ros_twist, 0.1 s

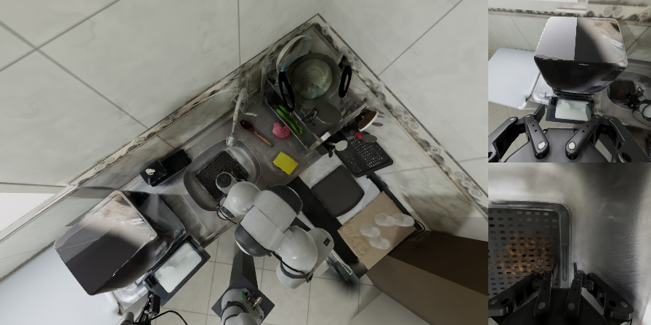R 408 -215 45, -9 2 -100, -99 13 9, 38. L 352 269 543, 51 3 -86, 1 -100 -3, 90. Camera 325 -225 1315, 11 -12 -99, -75 -66 0

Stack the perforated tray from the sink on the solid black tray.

right_twist: {linear: {x: 0.000, y: 0.000, z: 0.000}, angular: {x: 0.00, y: 0.00, z: 0.00}}
right_gripper: {position: 0.038}
left_twist: {linear: {x: 0.000, y: 0.000, z: 0.000}, angular: {x: 0.00, y: 0.00, z: 0.00}}
left_gripper: {position: 0.090}
